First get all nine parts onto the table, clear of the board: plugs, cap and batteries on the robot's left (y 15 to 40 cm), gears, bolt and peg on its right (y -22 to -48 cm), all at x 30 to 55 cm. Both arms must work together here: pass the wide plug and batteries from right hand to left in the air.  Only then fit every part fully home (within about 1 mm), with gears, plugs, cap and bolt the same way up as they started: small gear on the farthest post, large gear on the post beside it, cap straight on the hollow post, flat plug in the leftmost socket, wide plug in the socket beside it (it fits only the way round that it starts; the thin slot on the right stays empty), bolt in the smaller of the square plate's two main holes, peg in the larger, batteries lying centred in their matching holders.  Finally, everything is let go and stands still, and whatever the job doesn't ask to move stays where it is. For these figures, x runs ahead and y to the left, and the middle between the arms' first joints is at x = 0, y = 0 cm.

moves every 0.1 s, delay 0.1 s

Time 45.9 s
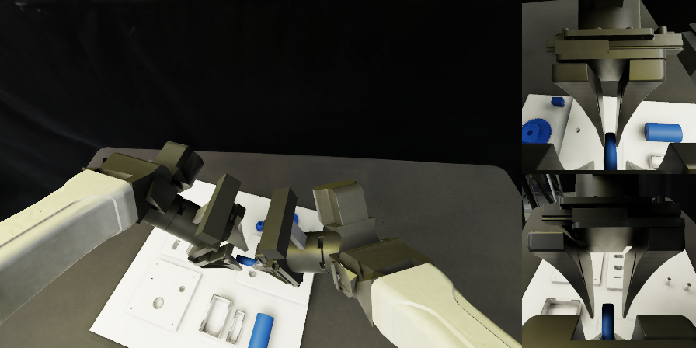C551 R493621292415548522526502597012 L490618293578559482477501403034

hold
L500502500
L500502500
L500502500
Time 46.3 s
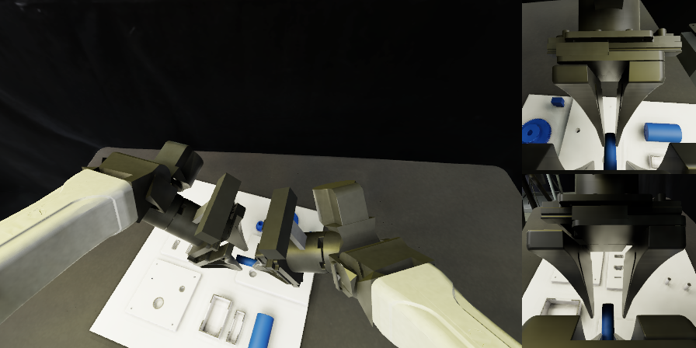C551 R493621292415548522526502597012 L490617293578559482477501403034

L500503500
L500503500
L500503500
L500502500
L500502500
L500502500
L500502500
L501502500
L501502500
L501502500
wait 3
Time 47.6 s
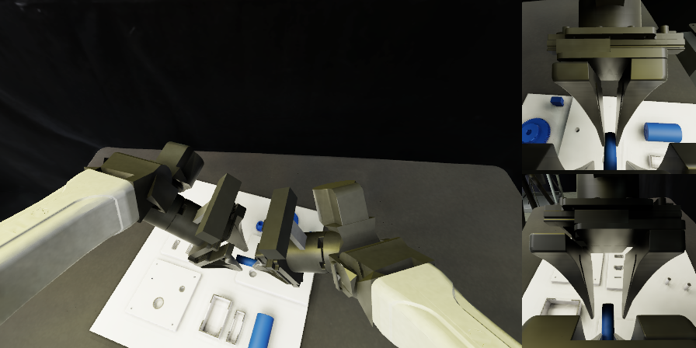C551 R493621292415548522526502597012 L490618293578559481477500403034

L500500500501500499465
L500500500501500499465
L500500500501500499480
L500500499500500500489
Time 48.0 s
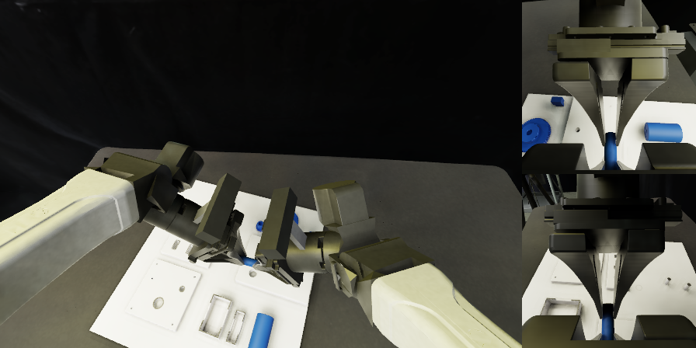C551 R493621292415548522526502597012 L490618293578559481477500403011

L500500499500500500489
L500500499500500499489
hold
hold
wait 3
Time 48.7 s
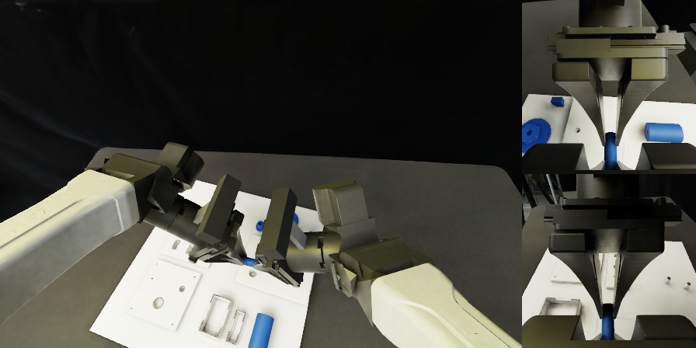C551 R493621292415549522526502597012 L491618293579559481477500403011

R499499500501500500528
R499499500501500500528
R499499500501500500526
L500497501
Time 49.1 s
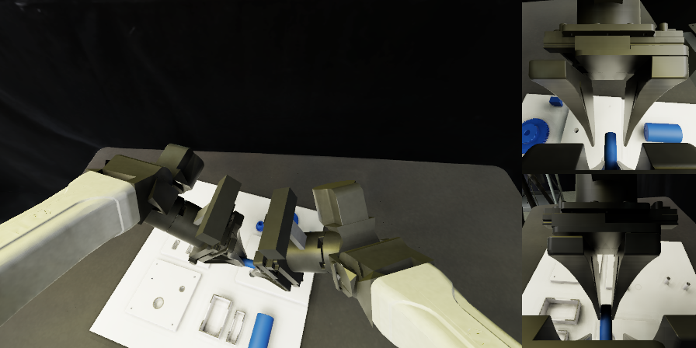C551 R493621292415548522526501597041 L491619293579559481477500403011

L500497501
L500497501
L501497501
L501497500
L500497501
L500497501
L500497501
R503500499 L501497501
